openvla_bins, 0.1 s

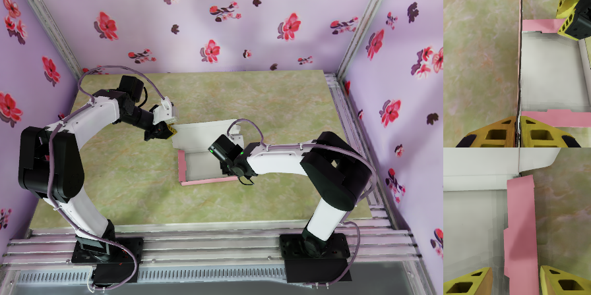R 43 55 927, -4 2 100, 99 -10 4, 35. L -154 -52 869, 71 29 65, 11 86 -50, 1. Camera 848, -1 -54 -84

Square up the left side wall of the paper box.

128 128 128 128 128 128 92 128 128 128 128 128 128 0
